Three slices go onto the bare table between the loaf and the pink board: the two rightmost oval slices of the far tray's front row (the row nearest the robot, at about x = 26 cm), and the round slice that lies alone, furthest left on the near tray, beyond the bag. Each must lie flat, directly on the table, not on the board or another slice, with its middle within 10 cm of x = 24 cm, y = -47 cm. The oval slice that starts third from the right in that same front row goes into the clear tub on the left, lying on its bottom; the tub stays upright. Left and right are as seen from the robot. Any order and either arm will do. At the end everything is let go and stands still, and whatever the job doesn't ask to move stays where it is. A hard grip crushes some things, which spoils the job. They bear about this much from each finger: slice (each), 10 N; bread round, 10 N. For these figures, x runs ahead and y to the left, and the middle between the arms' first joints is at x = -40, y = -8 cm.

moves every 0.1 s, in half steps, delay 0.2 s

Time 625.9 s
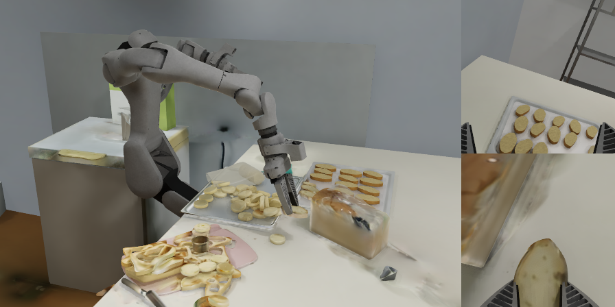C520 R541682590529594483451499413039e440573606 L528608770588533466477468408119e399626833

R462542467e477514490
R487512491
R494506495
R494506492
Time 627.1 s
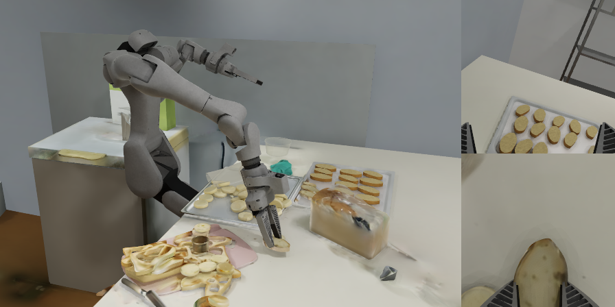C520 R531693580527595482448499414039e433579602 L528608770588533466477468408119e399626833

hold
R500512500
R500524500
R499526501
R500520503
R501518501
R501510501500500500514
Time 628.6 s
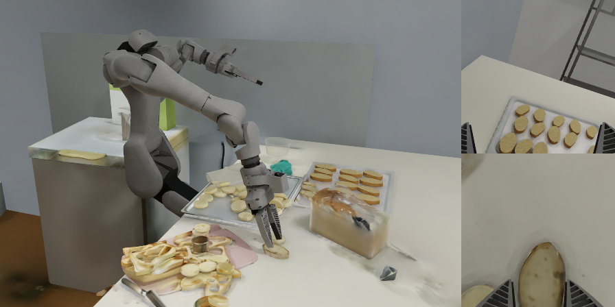C520 R530690582527595481446498416048e432577601 L528608770588533466477468408119e399626833

R512468514
R506492503
R504494504
R504494504
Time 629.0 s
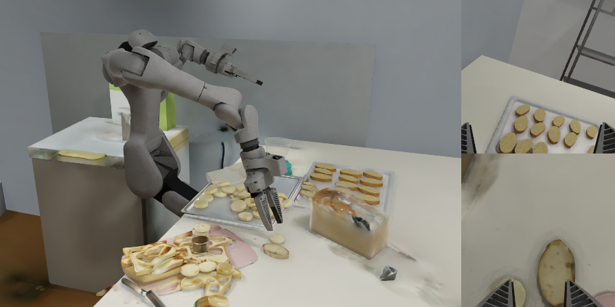C520 R531682587528594480442500419048e429573600 L528608770588533466477468408119e399626833

R504494501
hold
hold
hold
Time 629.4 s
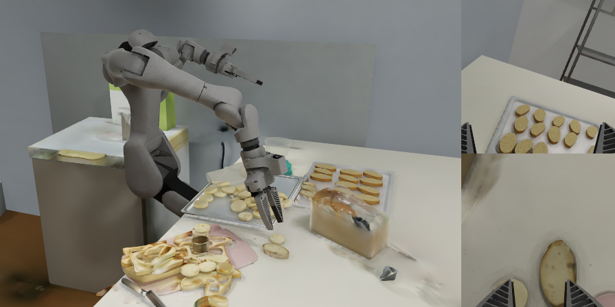C520 R532681587529594480442501419048e430573600 L528608770588533466477468408119e399626833

hold
R521494519500500497500e512498505
R563480570497502494500e545496520
R601472635498504493500e584496539
R596482685500504497500e601502556
R564498687501504501500e594506560
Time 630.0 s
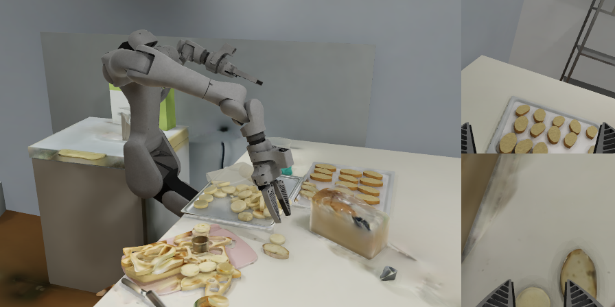C520 R544676600532592479439503421048e436572604 L528608770588533466477468408119e399626833

R526512639503502506500e564508546
R505514562e529508522
R499510513
R499506499
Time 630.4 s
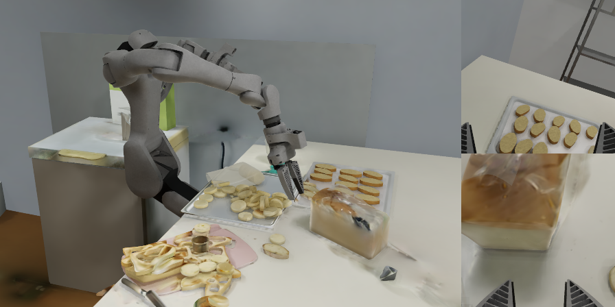C520 R553675627530593480438503422048e449572612 L528608770588533466477468408119e399626833

R499504501
R497506500
R497504500
hold
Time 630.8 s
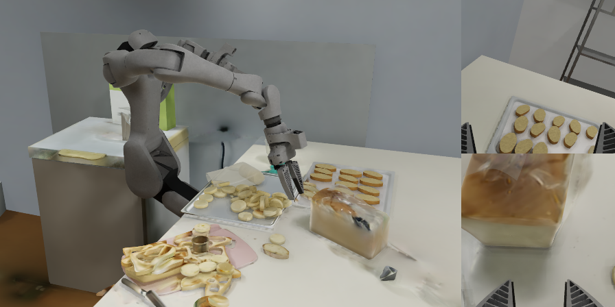C520 R553675627530593479438503422048e450573613 L528608770588533466477468408119e399626833

hold
R507504501e504504504
R524508509496502499500e523510519
R549514526494502497500e545520542
R566524550493502499500e563532564
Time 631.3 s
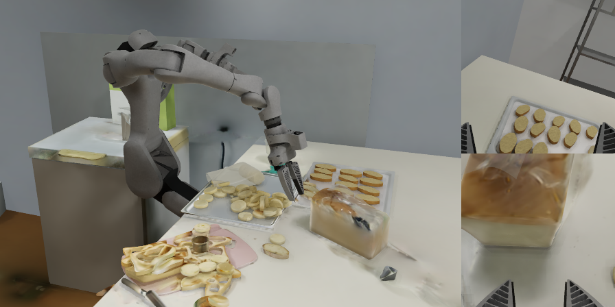C520 R554676627530593478437502422048e453574616 L528608770588533466477468408119e399626833

R574534577496502499500e573546586
R573542606497502497500e572558602
R564548628e565564615
R551552645503502500500e553568623
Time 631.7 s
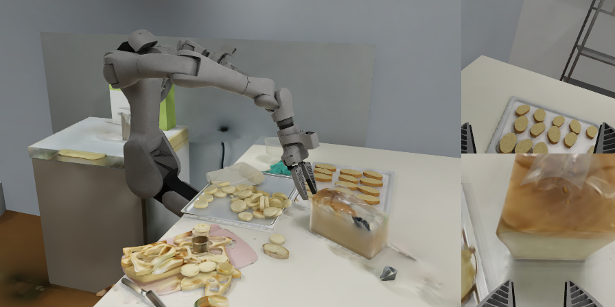C520 R569680639532591474435501424048e464582630 L528608770588533466477468408119e399626833

R534550649506502500500e537564619
R516546638508502500500e521556604
R504536613507502501500e512544582
R498524572e505528554
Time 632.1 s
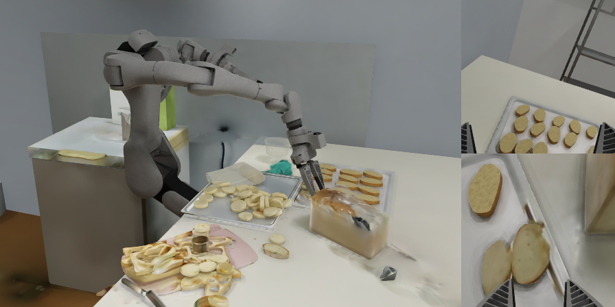C520 R577689666532592476434504425048e472592650 L528608770588533466477468408119e399626833

R498510534e502512524
R498502511
hold
hold
